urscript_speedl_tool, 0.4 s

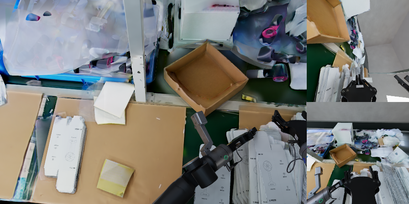R 389 810 301, 2 58 82, 100 1 -3, 70. L 335 978 307, 78 28 57, 32 -95 3, 2. Camera 1052, 0 92 39, 100 0 0

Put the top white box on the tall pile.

speedl(in_tool([0.000, 0.000, 0.001, 0.00, 0.00, 0.00]), a=5) # right
rq_move(0) # right
speedl(in_tool([-0.014, -0.031, 0.013, 0.23, 0.00, 0.14]), a=5) # left
rq_move(147) # left
